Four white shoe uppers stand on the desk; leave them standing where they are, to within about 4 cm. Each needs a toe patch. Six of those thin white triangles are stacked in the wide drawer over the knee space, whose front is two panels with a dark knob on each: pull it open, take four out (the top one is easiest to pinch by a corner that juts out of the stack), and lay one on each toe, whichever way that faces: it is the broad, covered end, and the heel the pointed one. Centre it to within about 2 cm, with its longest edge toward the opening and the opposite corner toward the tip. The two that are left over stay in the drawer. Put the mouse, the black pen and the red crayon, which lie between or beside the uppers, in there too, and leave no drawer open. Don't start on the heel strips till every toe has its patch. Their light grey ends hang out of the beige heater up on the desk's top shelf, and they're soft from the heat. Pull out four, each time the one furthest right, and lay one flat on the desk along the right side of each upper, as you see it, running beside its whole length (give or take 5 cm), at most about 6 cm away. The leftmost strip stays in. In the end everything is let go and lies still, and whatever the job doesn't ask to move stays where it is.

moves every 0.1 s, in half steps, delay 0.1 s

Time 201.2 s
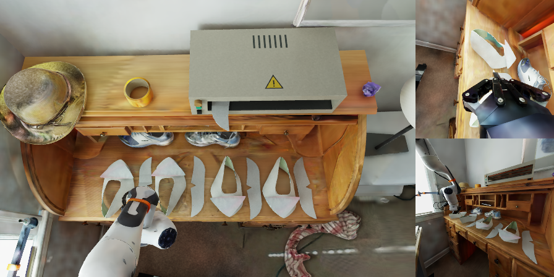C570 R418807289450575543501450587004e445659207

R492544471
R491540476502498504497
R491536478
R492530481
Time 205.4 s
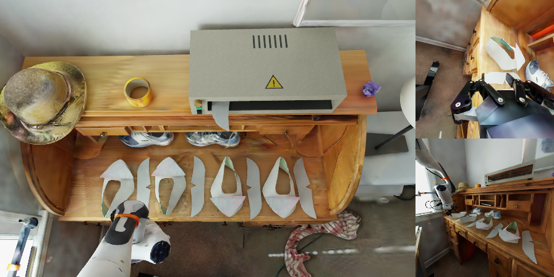C570 R417803275454581536496457590069e444655196

R506470525494504488516
R506486515498504493506
R510496510498504493500
R510496510498504493500
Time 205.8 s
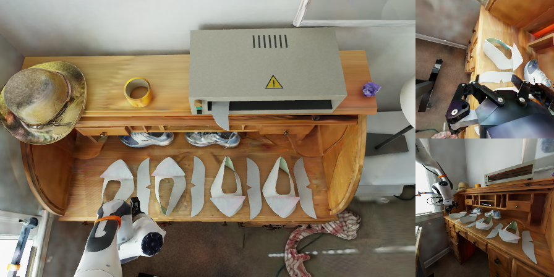C570 R416799277458584534494460591089e444653192

R510496510499502494500
R503496510
R501496508
R501496508
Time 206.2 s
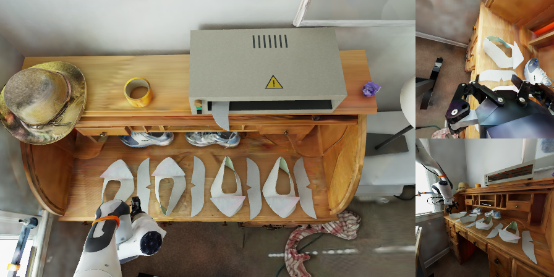C570 R417799278460585534494461592089e444653192

R501498506
R502500504
hold
hold
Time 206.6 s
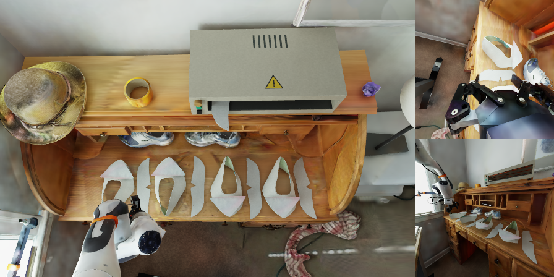C570 R417798278461585534494461592089e443653192

hold
hold
hold
hold
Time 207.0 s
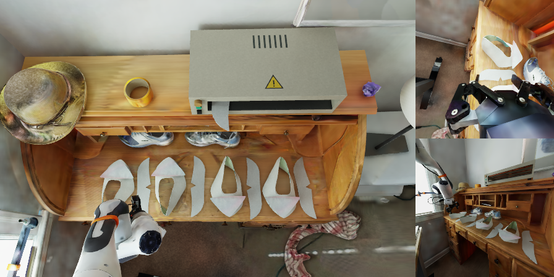C570 R418798278461585534494461592089e444653192

hold
hold
hold
hold
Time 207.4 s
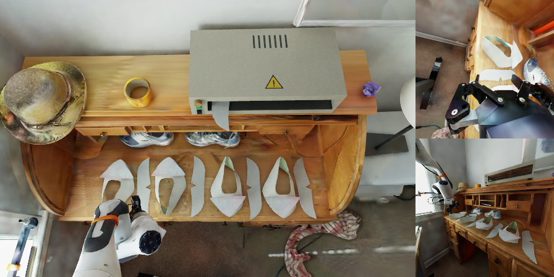C570 R417798278461585534494461592089e443653192

hold
hold
hold
hold
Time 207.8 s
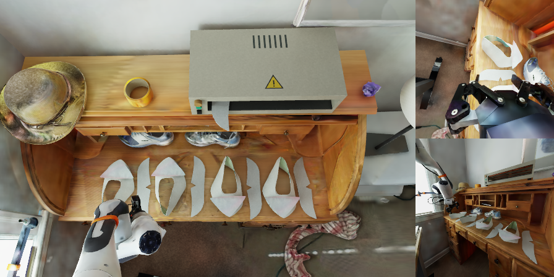C570 R417798278461585534494461592089e443653192

hold
hold
hold
hold
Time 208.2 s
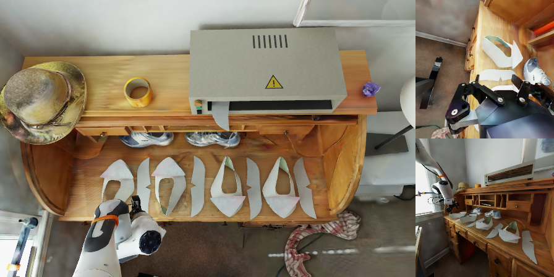C570 R417798278461585534494461592089e443653192

done
